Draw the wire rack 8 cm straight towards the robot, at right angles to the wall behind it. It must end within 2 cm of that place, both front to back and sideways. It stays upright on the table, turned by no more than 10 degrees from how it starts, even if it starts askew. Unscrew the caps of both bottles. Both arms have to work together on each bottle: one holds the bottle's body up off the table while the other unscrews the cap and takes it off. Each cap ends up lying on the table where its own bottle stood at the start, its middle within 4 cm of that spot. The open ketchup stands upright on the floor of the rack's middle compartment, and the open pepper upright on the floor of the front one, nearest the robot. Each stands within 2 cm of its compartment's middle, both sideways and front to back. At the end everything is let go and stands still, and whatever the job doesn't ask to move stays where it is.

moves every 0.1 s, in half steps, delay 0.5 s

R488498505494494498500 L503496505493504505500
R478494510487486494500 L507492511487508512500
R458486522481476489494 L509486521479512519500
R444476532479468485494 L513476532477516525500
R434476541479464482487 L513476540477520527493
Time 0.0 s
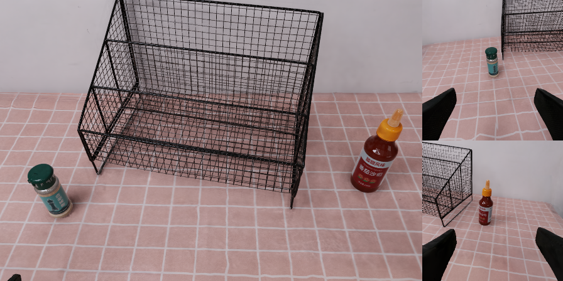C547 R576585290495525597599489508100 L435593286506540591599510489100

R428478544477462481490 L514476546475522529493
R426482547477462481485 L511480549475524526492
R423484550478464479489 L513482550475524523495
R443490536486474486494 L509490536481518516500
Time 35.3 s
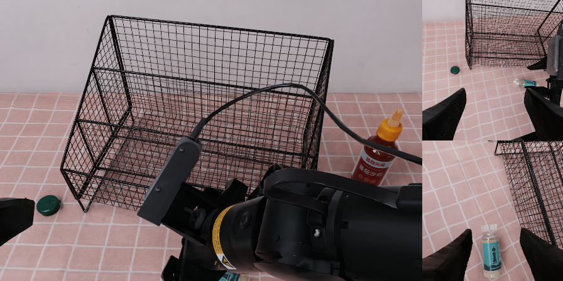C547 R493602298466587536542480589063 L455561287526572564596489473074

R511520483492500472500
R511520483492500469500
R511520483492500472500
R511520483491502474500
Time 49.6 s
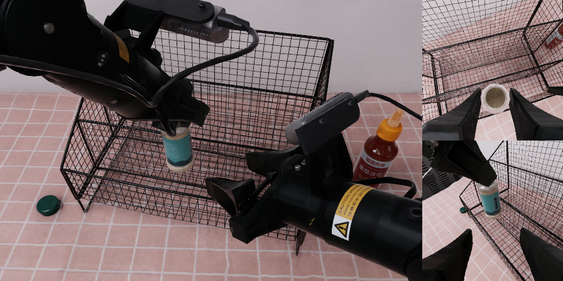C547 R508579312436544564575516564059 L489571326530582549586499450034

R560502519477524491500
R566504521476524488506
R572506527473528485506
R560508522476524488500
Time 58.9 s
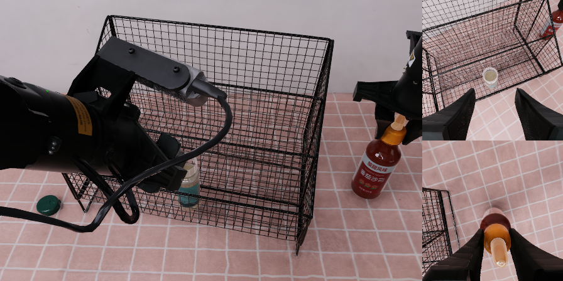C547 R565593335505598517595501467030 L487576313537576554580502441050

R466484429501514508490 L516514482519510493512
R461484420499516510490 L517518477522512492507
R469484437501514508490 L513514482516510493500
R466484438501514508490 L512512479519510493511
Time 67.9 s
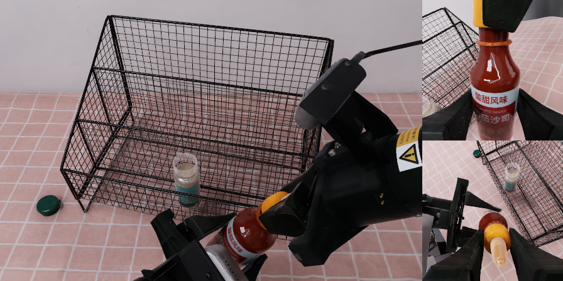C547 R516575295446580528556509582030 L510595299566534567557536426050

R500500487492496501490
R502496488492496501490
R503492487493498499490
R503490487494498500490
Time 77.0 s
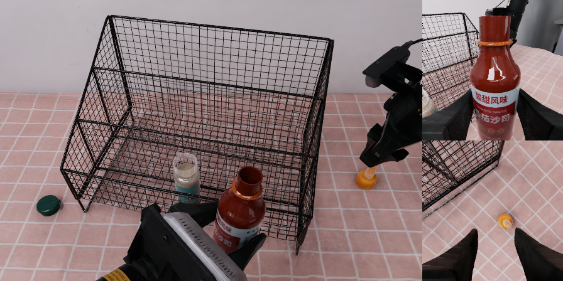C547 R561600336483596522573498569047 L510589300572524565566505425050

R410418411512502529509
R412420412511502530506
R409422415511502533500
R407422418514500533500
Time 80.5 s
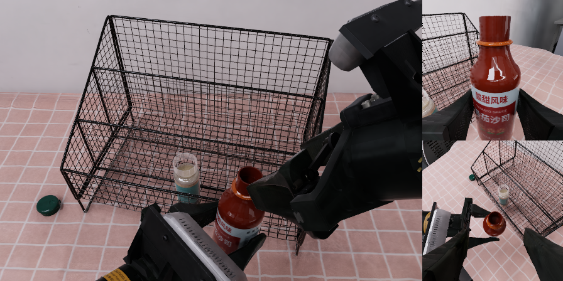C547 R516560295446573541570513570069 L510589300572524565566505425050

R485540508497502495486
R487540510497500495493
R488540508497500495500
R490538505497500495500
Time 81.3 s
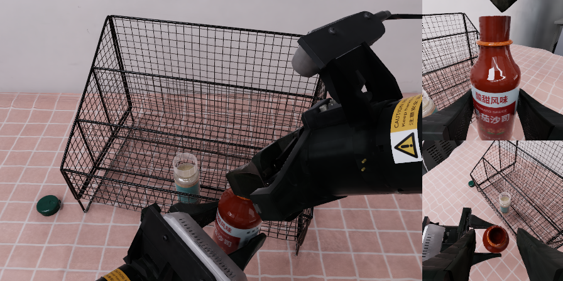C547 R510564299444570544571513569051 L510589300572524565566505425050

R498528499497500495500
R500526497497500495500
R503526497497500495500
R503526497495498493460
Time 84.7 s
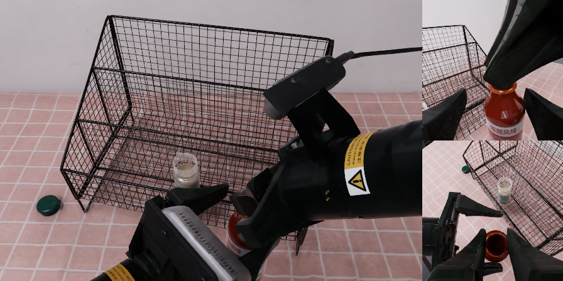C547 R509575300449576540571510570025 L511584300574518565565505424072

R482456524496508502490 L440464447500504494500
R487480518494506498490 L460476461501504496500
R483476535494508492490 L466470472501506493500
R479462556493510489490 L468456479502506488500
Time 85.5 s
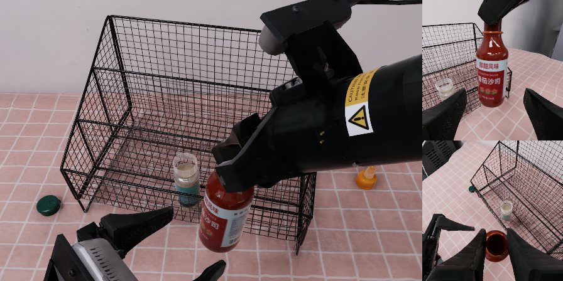C547 R504561304445571544572514568025 L495581291573519566567503426072

R489490578500514487490 L505498494
R490492573502514488490 L505498494
R491500576503514487490 L504498495
R490506573503512487490 L503498497
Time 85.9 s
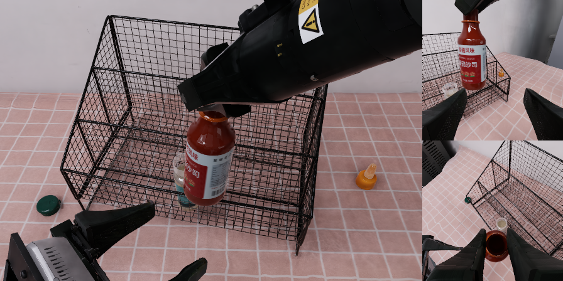C547 R499551316450572548577512563025 L492577289574515565566500425072

R494512569502512488490
R498514556502510488490
R501518545501510490490
R502518538501508490490
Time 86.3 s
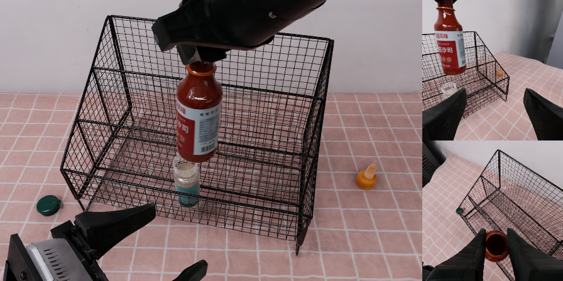C547 R496547328456573552581508558025 L492577289575516564565500424072

R503518534499508492490
R502518528499506492490
R504518527499506492490
R503518524499506492490
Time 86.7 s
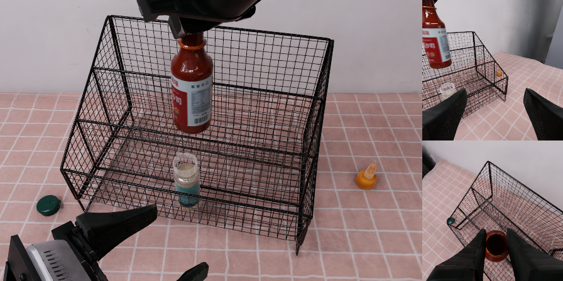C547 R494547337460573556584504554025 L493577289575516564565500424072

R505518522501506493490
R506518524500506494490
R506516518500504494490
R507514514500504494490
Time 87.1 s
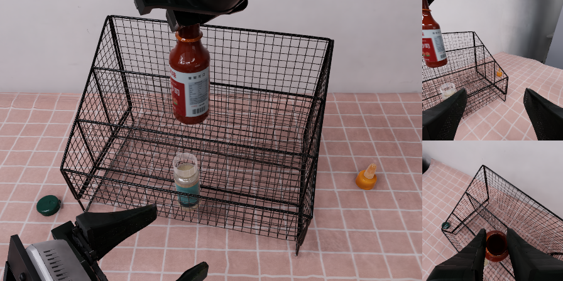C547 R493548342463573557585503552025 L493577289575516564565500424072

R506514508500502494490
R508514506498502493490
R508514506498502493490
R508514506500502494490
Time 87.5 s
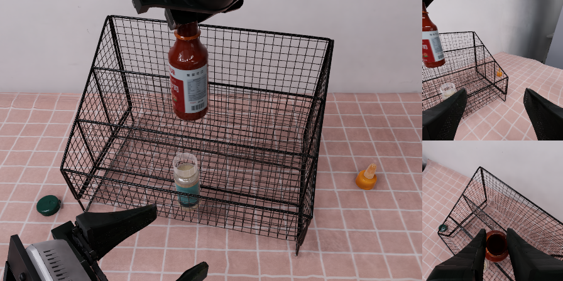C547 R493549344464573558586502551025 L493577289575516564565500424072

R506512505
R505508504
R502508501
R500508500
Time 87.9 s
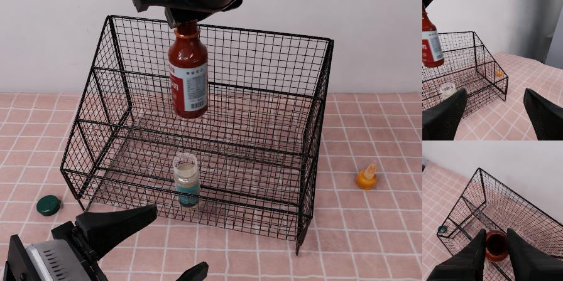C547 R492549345465573558586502550025 L493577289575516564565500424072

R501506498
R501504498
hold
hold
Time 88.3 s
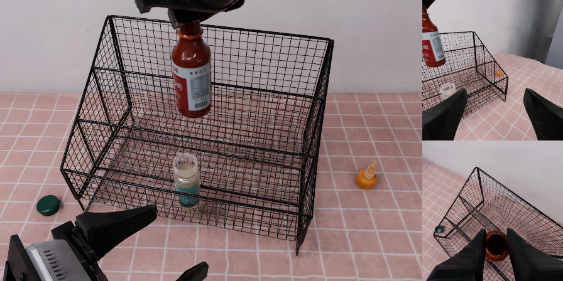C547 R493549346466574559587500550025 L493577289575516564565500424072

hold
hold
hold
hold
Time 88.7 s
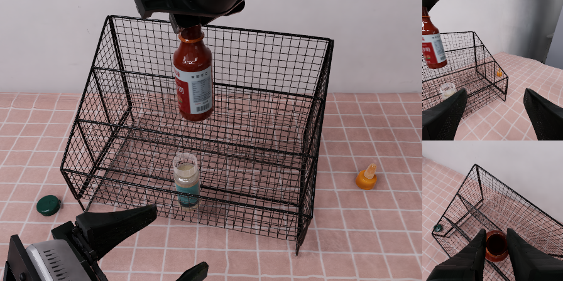C547 R493551345467574558587500550025 L493577289575516564565500424072

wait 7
R494518500
R492540501498500499490
R492566501
R492580501497500500490
R490584499
R490578499499500502490
R491550498
R493540496
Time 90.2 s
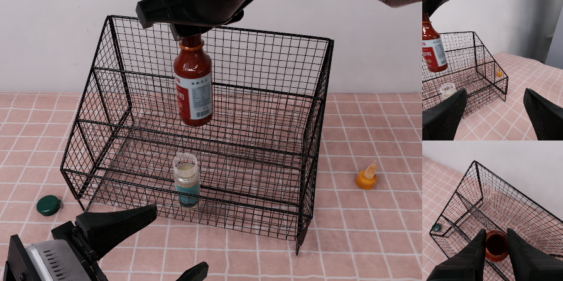C547 R493555346467575558587500550025 L493577289575516564565500424072

R494538498
R494540498
R494536498
R493528496
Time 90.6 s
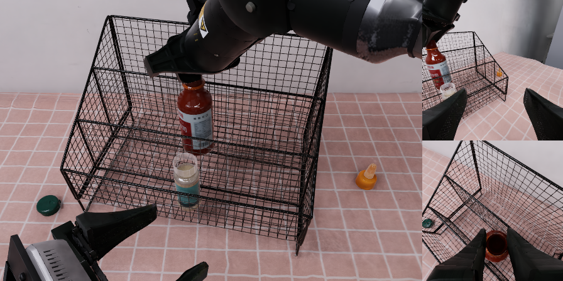C547 R493571346468576556587500549025 L493577289575516564565500424072

R493526496
R494524498
R494524498
R494524498
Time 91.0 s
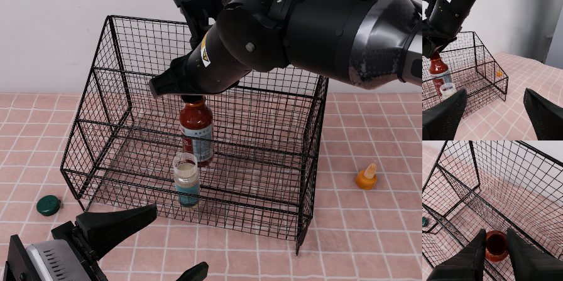C547 R493577346468576557587500549025 L493577289575516564565500424072

R494526498
R494524498
R494522498
R494518498
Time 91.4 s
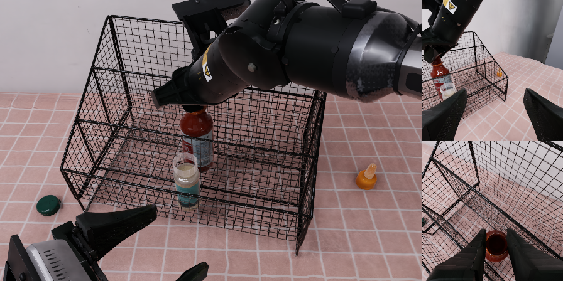C547 R493580346468575557587501549025 L493577289575516564565500424072

R494516498
R494514498
R495514496
R495512496
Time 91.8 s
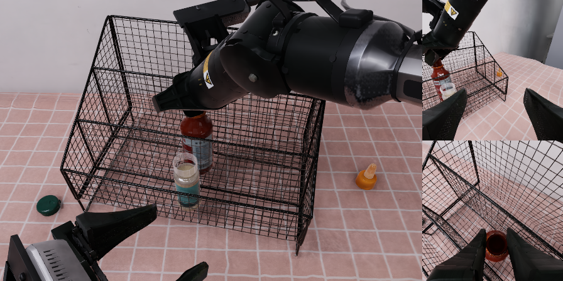C547 R493582346467575558587501549025 L493577289575516564565500424072

R497506497
R497506497
R497506497
R497504497
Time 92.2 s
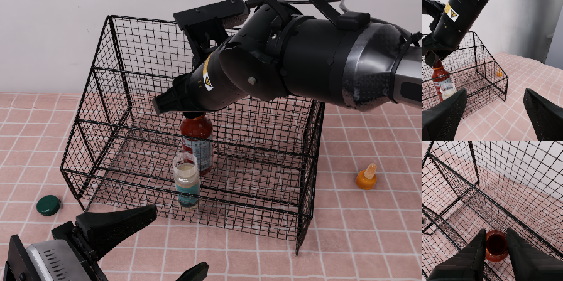C547 R493583346468575557587501549025 L493577289575516564565500424072

R498504499
R498504499
R498504499
R498504499
R498504499
R498504499
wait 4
R501502498498500499514
R500502500498500499510
R501502498498500499507
R504498501
R506496502
R506496502
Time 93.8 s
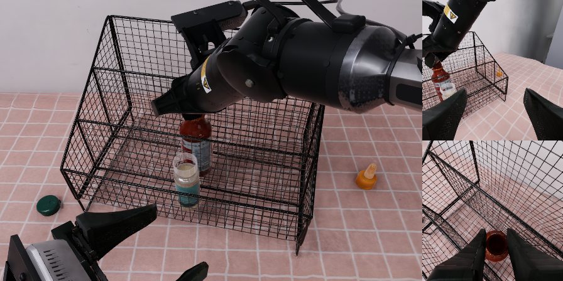C547 R493583346468575558587500549026 L493577289575516564565500424072

R508488496
R511482491
R517462480
R522444471
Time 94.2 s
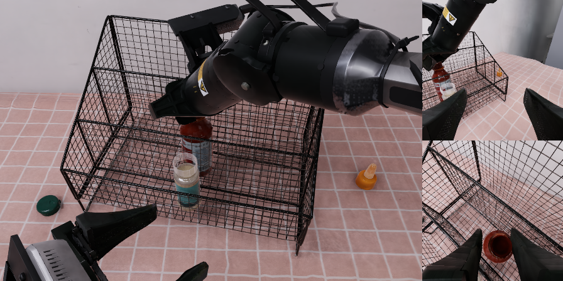C547 R492584345467576557587500549035 L493577289575516564565500424072

R529418456
R534402445
R531408448
R525418458
R515450473
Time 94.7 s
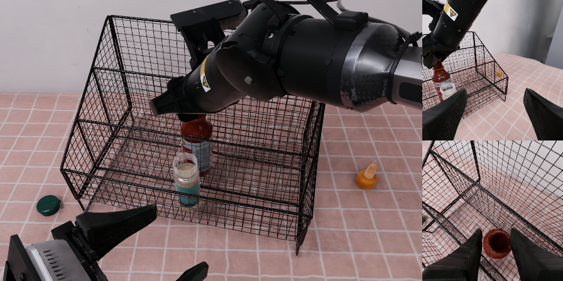C547 R494579344468576557588501548035 L493577289575516564565500424072

R509476486
R504490493
R504494495
R503492497
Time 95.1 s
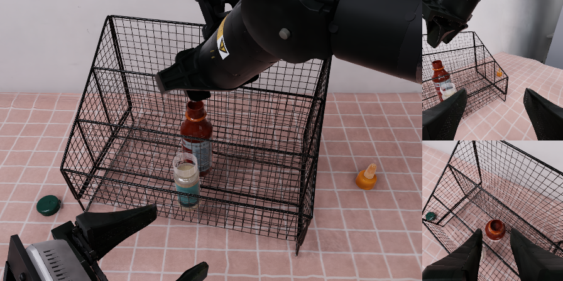C547 R498565337468576557588501548035 L493577289575516564565500424072

R503492497
R503492497
R501494498
R501496498
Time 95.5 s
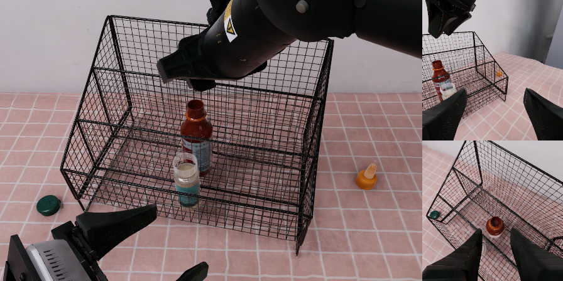C547 R499563335468576557588501548035 L493577289575516564565500424072

hold
hold
hold
hold
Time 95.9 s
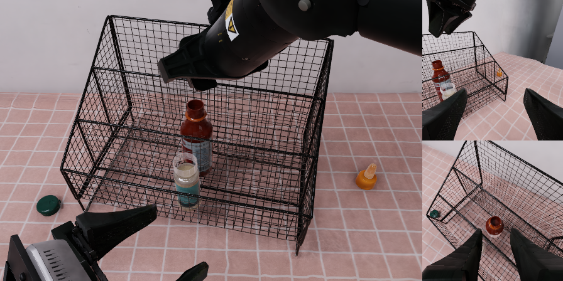C547 R499562335468576557587500549035 L493577289575516564565500424072

hold
hold
hold
hold
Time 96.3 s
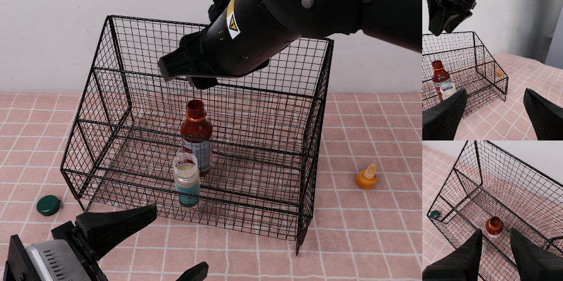C547 R499562335468576557587500549035 L493577289575516564565500424072

hold
hold
hold
hold
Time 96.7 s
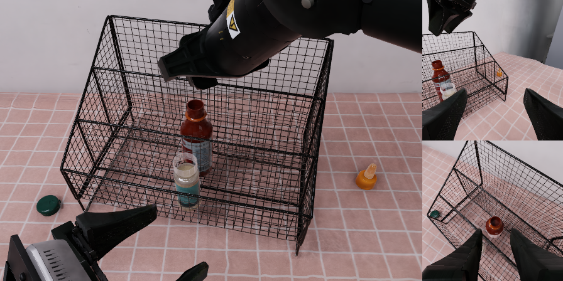C547 R499562335468576557587500549035 L493577289575516564565500424072

hold
hold
hold
hold
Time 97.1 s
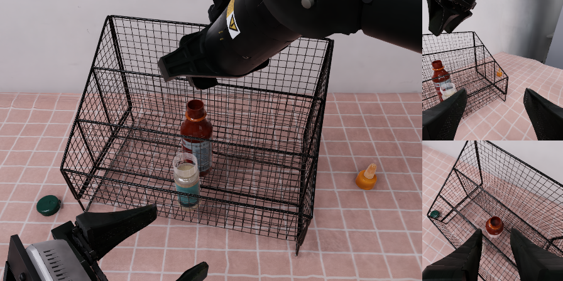C547 R499562335468576557587500549035 L493577289575516564565500424072

done
